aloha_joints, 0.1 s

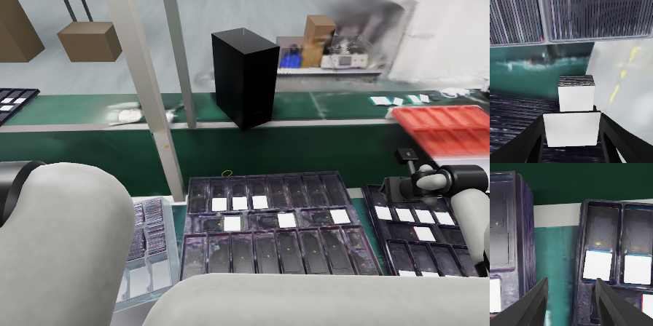R joints 12 37 18 -118 31 69 -8, 491 -373 90, 52 1 -85, 1 -100 -1, 41. L joints -5 102 -48 -102 2 6 -29, 241 528 42, -1 9 -100, -96 -28 -1, 47. Torso joints 720. Base. Camera 62 56 656, 69 -1 -73, 1 -100 2
[-0.093, 1.772, -0.831, -1.781, 0.037, 0.105, -0.514, 0.52, 0.204, 0.653, 0.306, -2.052, 0.547, 1.208, -0.138, 0.46, 0.720, 0.000, 0.000, 0.000]

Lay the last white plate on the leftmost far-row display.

[-0.126, 1.771, -0.838, -1.877, 0.036, 0.196, -0.539, 0.48, 0.204, 0.653, 0.306, -2.052, 0.547, 1.208, -0.138, 0.47, 0.720, 0.000, 0.000, 0.000]
